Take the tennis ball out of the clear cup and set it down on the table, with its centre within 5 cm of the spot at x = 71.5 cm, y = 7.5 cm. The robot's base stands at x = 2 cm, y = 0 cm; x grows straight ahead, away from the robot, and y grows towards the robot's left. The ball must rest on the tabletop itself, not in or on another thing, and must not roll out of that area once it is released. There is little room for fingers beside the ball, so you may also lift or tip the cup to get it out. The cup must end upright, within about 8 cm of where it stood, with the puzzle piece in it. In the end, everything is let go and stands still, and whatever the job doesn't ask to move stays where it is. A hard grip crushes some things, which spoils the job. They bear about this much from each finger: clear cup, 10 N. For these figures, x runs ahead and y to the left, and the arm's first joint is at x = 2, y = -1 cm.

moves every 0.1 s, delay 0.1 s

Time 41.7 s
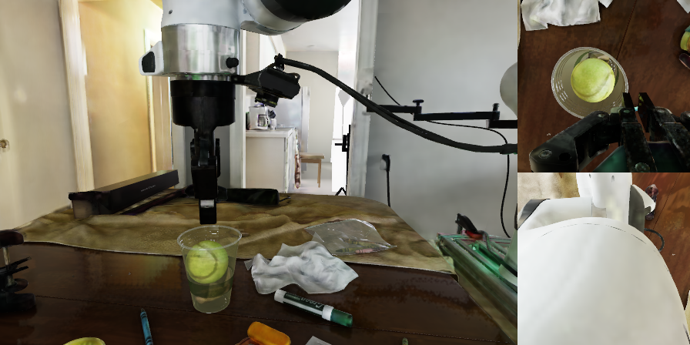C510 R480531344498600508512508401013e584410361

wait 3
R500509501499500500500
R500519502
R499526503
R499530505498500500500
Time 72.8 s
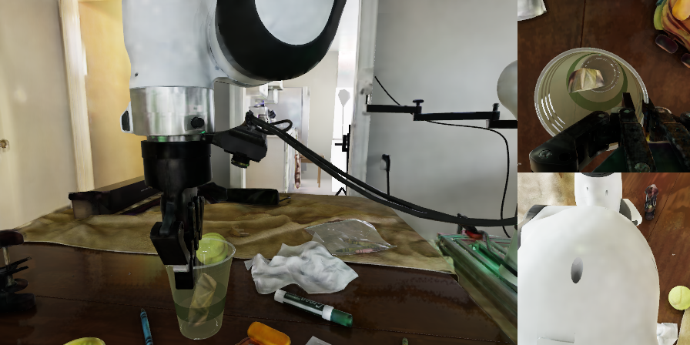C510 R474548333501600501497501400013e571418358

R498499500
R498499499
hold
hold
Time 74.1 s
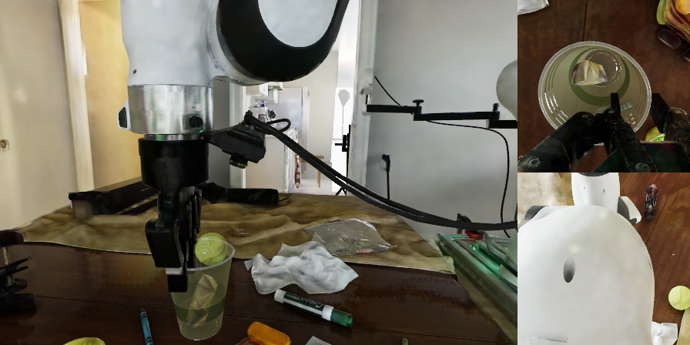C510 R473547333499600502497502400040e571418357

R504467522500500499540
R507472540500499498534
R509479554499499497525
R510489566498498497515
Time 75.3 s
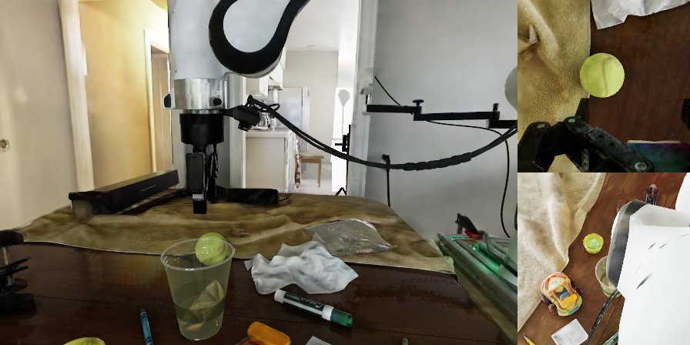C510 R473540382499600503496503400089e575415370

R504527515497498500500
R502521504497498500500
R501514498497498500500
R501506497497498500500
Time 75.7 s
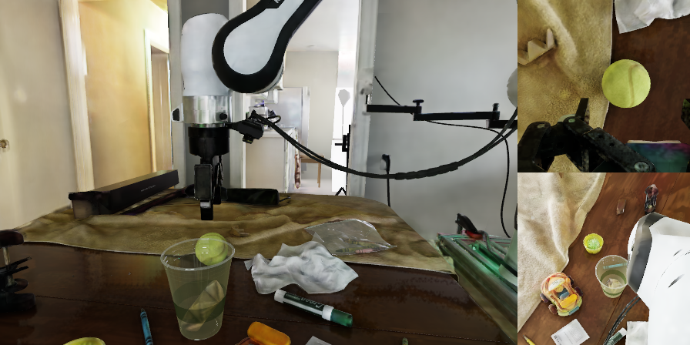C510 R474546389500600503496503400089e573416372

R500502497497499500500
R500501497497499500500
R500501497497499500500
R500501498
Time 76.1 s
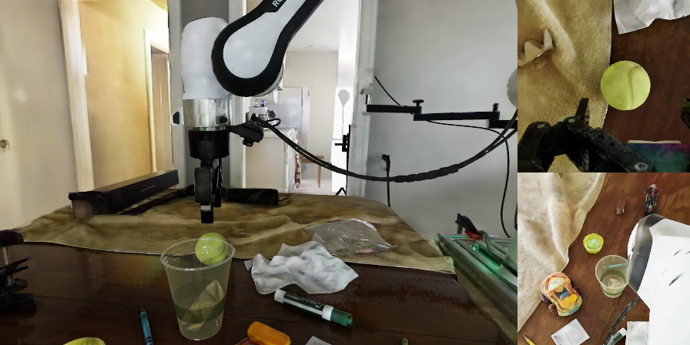C510 R474547388500600502497502400089e573417372

hold
hold
hold
hold
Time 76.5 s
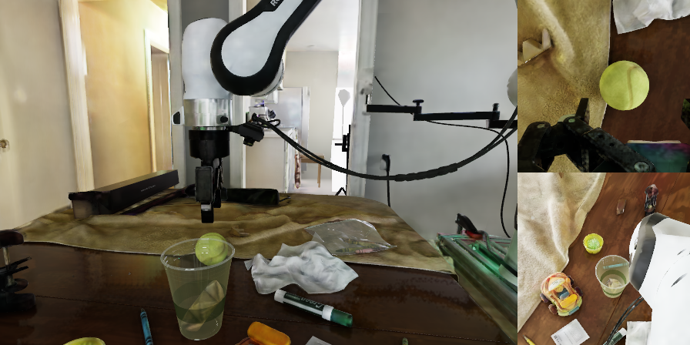C510 R474547388500600500497500400089e573417373

hold
hold
hold
hold
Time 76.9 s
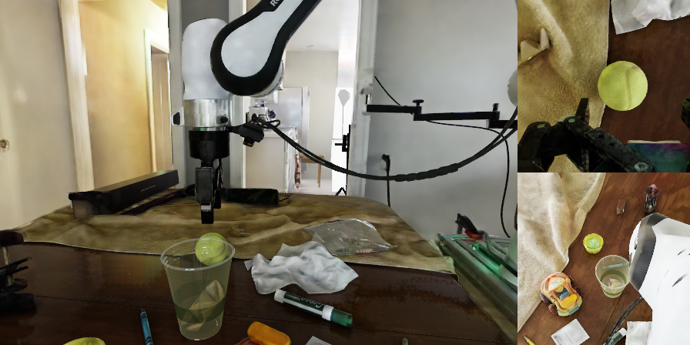C510 R474547388500600500497500400089e572417373

hold
R499511502
R498522503
R497530504
R496534504
R496526503
R495521502
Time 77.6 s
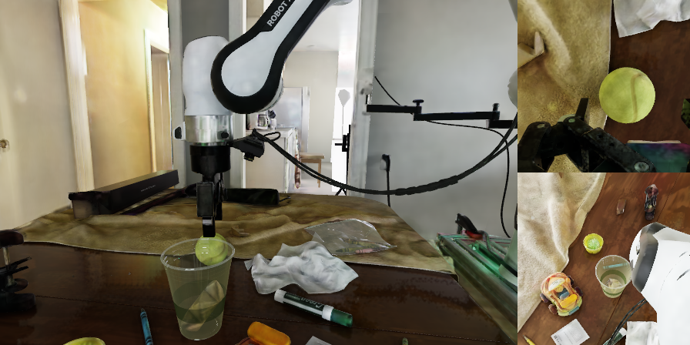C510 R474555388501600500497500400089e569420374

R495517502
R495515502
R495511502
R496510502
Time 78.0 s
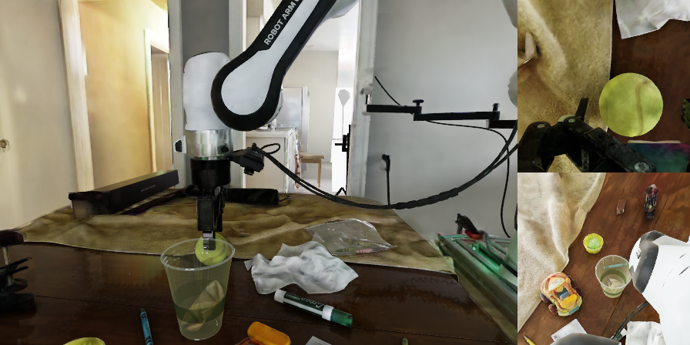C510 R474560389501600500497500400089e566422374

R496508502
R496509501
R496509501
R496510501
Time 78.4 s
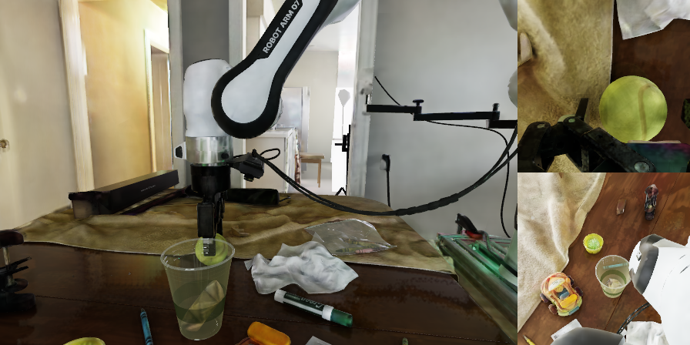C510 R474563389501600500497500400089e564424375

R496509501
R496506501
R496503502
R496501502
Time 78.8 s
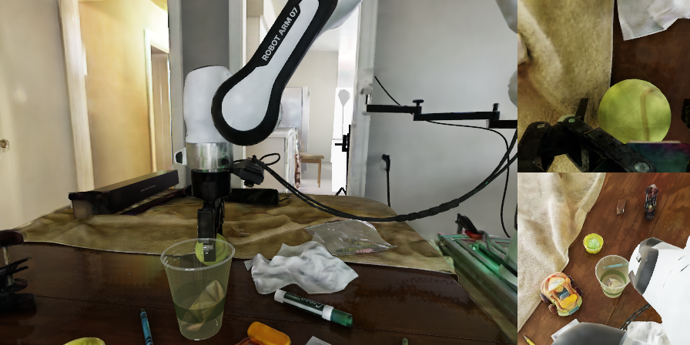C510 R474565389501600499497499400089e563425375

R496500502
R497500501
R498500501
hold
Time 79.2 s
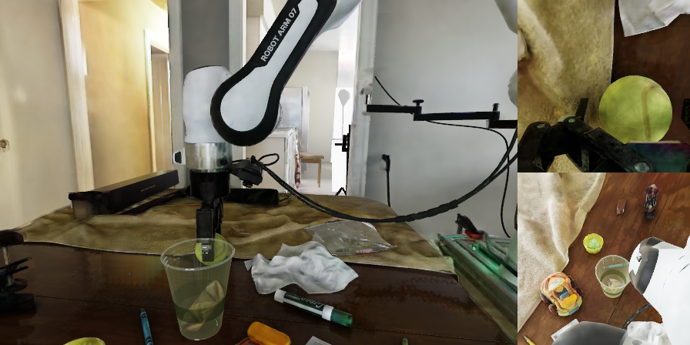C510 R473565389500600500497500400089e563425375

hold
hold
hold
R500500501500500500460
R500500501500500500460
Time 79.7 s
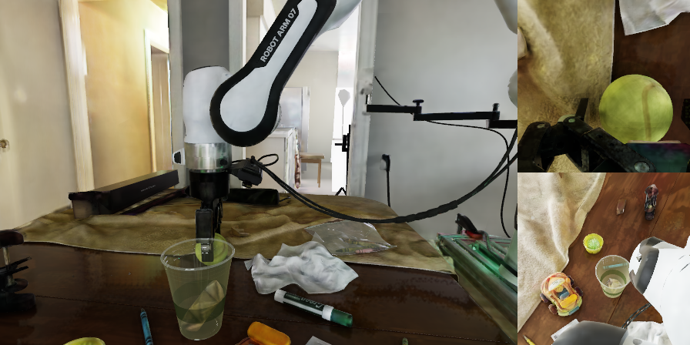C510 R473566389500600500497500400087e563425375

R500500501500500500460
R500500501500500500460
R501500501500500500460
R501500501500500500460
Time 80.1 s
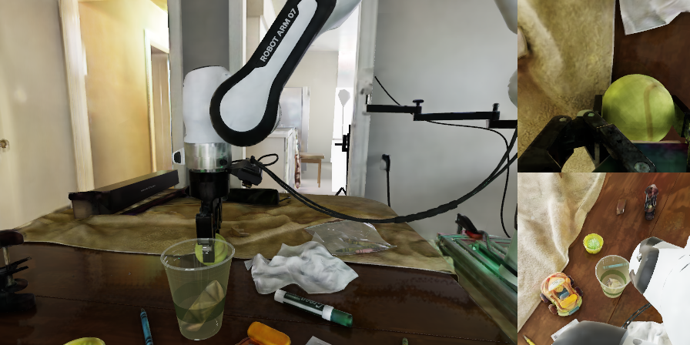C510 R473565389500600500497500400064e563425375

R501500501500500500460
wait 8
R499489498
R498478498
R486469492
R476461486
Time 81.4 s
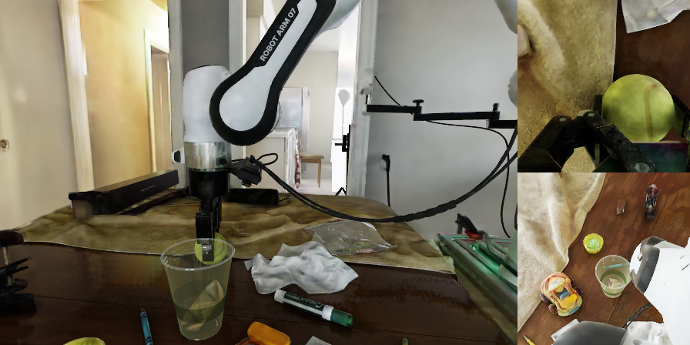C510 R472564389499600500497500400064e563425375

R467466479
R462474473
R463484472
R460497473
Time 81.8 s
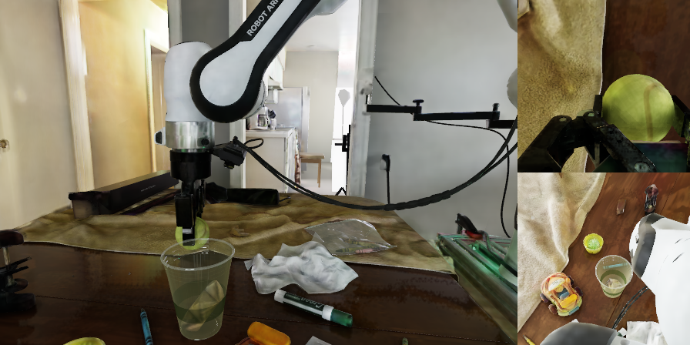C510 R463555386497600500499500400064e563425373

R459506475500502498490
R462510478500502498490
R467514481500502497490
R473516485500503497490
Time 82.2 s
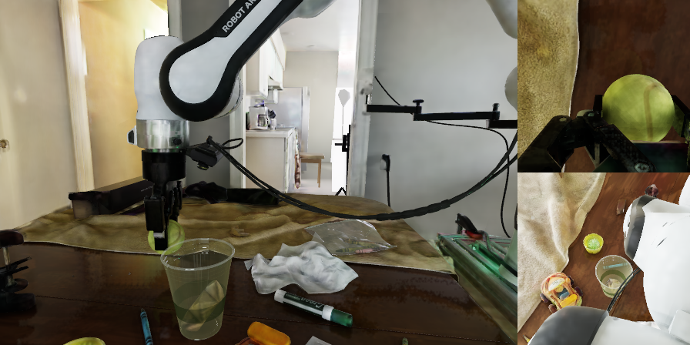C510 R453556380497600500500500400064e557431371

R478515487500503497490
R482513489500503498490
R487507491500502498490
R491506492500502498490
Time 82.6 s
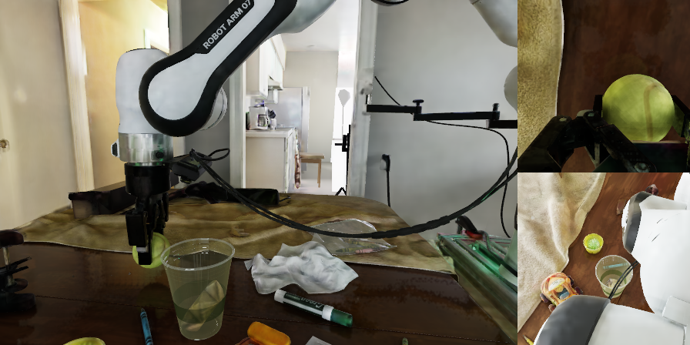C510 R447561377497600500500500400064e552437370

R495505492500502498490
R497505493500502497490
R497506493500502497490
R497507493500502498490
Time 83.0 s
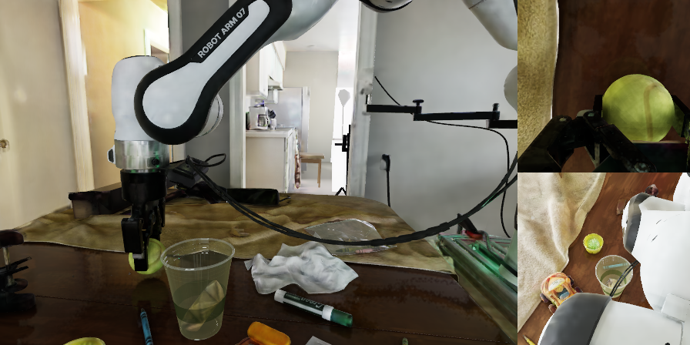C510 R446564377498600500500500400064e551440370

R497507492500502498490
R498504492500502498490
R497501493
R498501493500502498490
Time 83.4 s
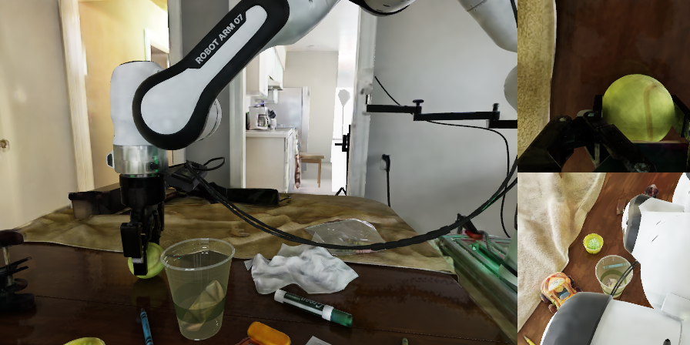C510 R445565377498600500500500400064e550441370

R498501493500502498490
R499501493500502498490
R499501493500502498490
R500501493
R500501494
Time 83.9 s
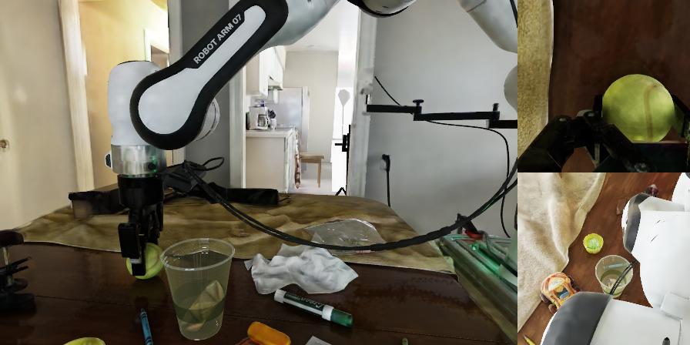C510 R445565376499600500499500400064e549442370

R501501497
R501502499
R501501501
R501501501
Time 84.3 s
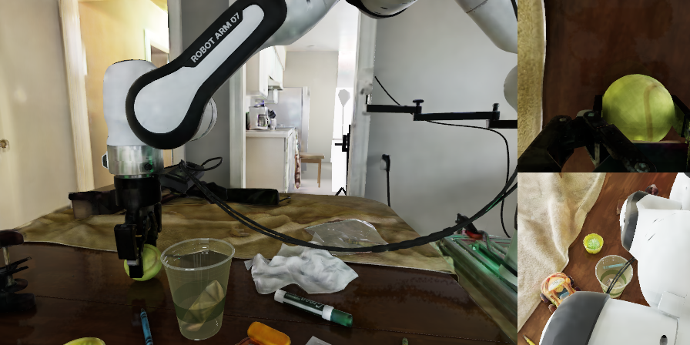C510 R444565375499600499498499400064e549442370

R501501501501500500525
R501501501501500500525
R501501501501500500525
R501500501501500500518
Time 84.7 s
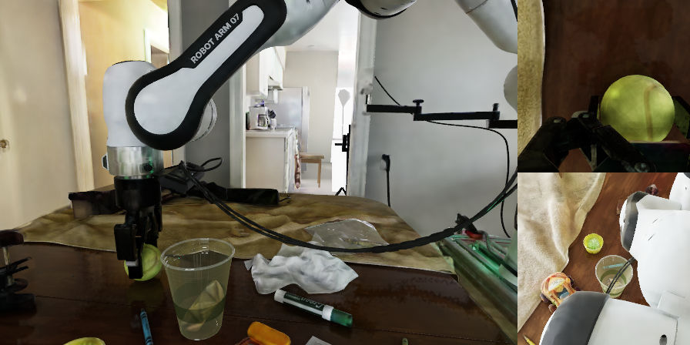C510 R445566375500600499498499400076e549443370

R499497502500500501508
R498495502
R499495502
R499496502
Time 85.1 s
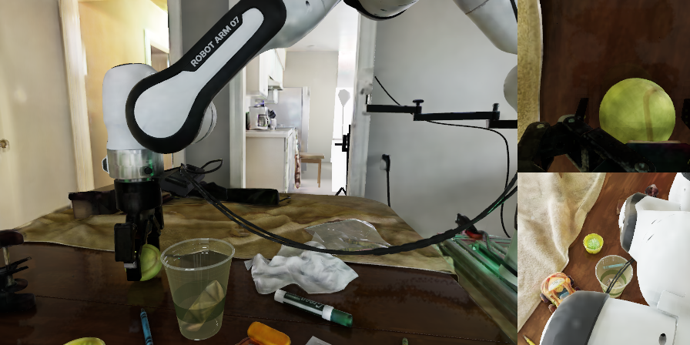C510 R445567375500600500498500400089e549443370

R500496502
R501497502
R501497502
R501498501
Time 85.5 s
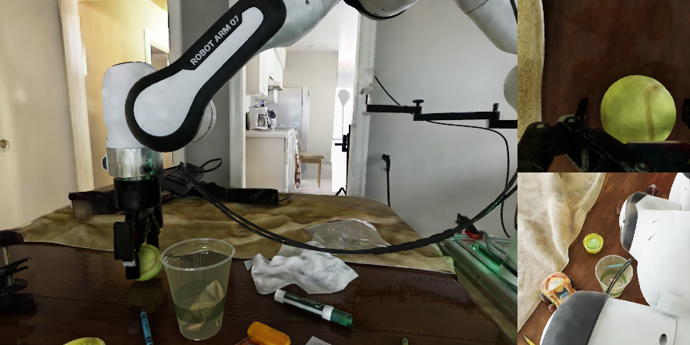C510 R444566375500600500497500400089e549443370

hold
R502500499
R502490499
R503479499
R504468499
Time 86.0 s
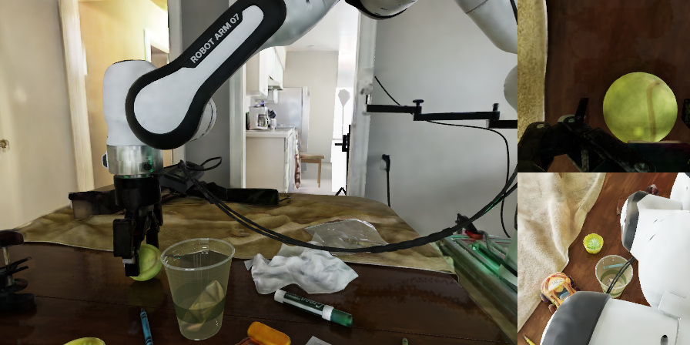C510 R444565376499600500497500400089e549442370

R507461498
R515454498
R521451497500500497500
R527447496500499497500
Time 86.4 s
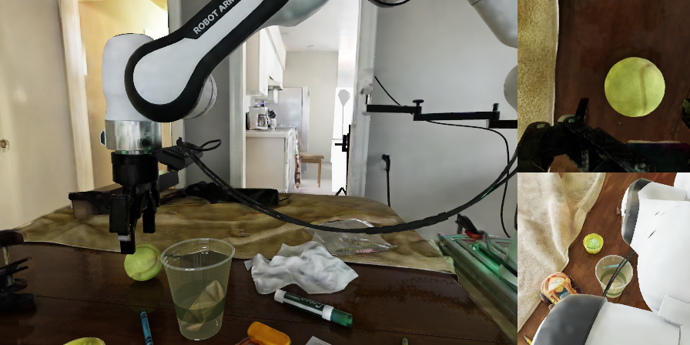C510 R443554376497600500497500400089e553437370

R531445496500499497500
R527461496500499497500
R521477496500500497500
R515492497500500497500
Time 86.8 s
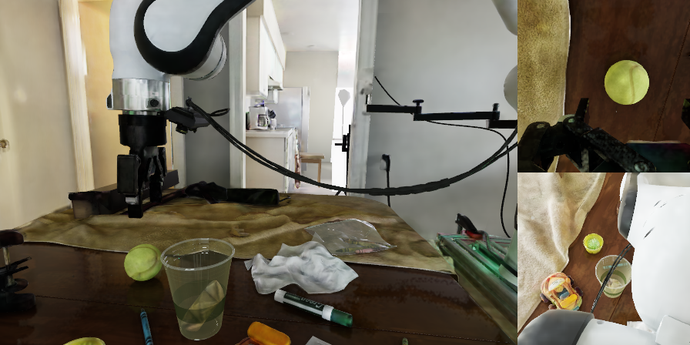C510 R448539376496600500497500400089e560428369

R511501497500500497500
R508504497500500497500
R506502497
R504500498
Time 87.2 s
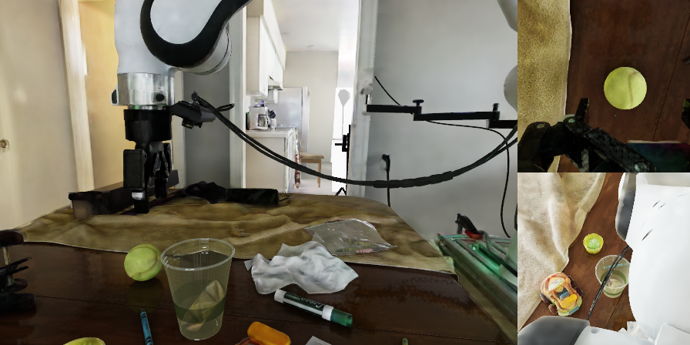C510 R450538375498600500497500400089e562426369

R502499498
hold
hold
R499498500
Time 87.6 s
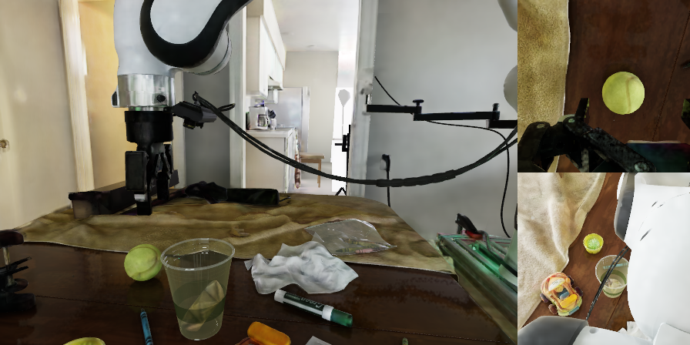C510 R451539375499600500498500400089e562426369

R499499501
hold
hold
hold
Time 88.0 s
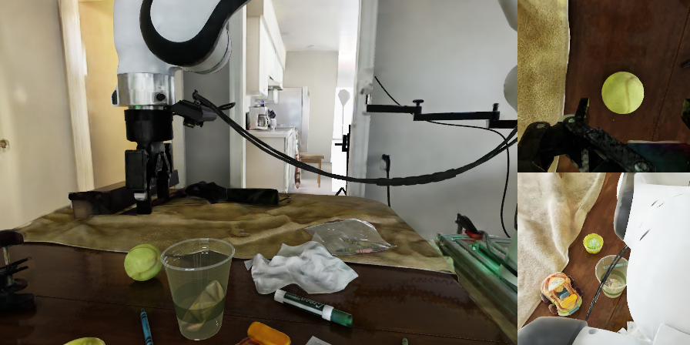C510 R451538375499600500497500400089e562426369

hold
hold
hold
hold
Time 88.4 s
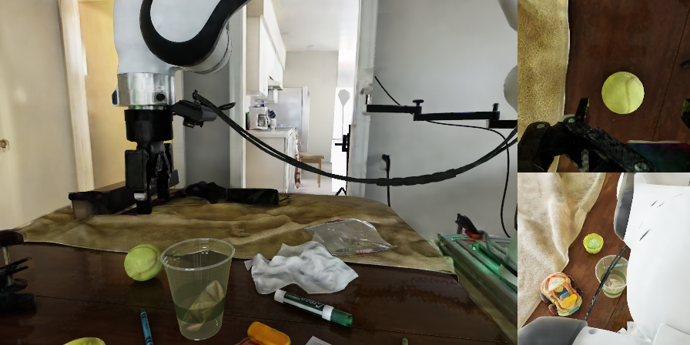C510 R451538375499600500497500400089e562426369

hold
hold
hold
hold
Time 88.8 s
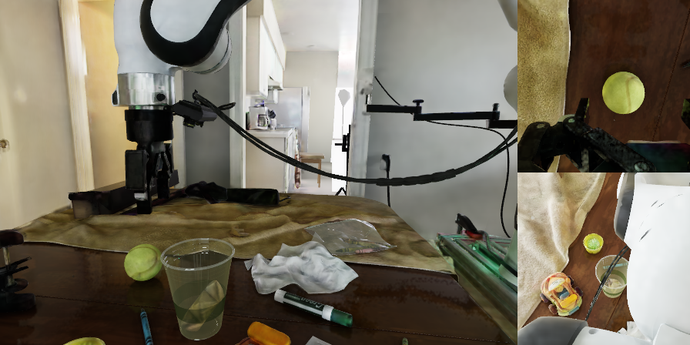C510 R451538375499600500497500400089e562426369

hold
hold
hold
hold
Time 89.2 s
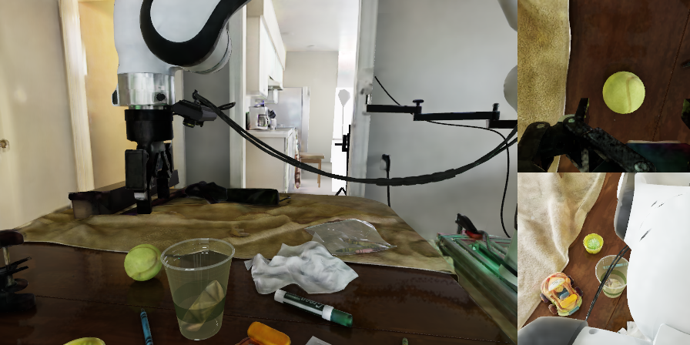C510 R451538375499600500497500400089e562426369

done
